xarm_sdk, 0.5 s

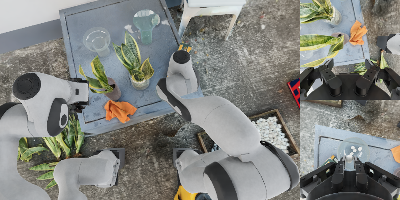R 456 -160 512, 2 -2 -100, -46 89 -2, 21. L 325 278 721, 20 2 -98, -98 -1 -20, 85. Camera 127 -37 1394, 26 2 -97, -1 -100 -2
right.set_servo_cartesian([455.6, -159.7, 512.4, -178.6, 0.4, -152.8])
right.set_gripper_position(205)
left.set_servo_cartesian([325.3, 277.7, 720.6, -168.3, 1.1, -89.1])
left.set_gripper_position(849)

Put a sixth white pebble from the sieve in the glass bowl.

right.set_servo_cartesian([467.1, -137.9, 473.5, -179.9, -0.2, -154.0])
right.set_gripper_position(4)
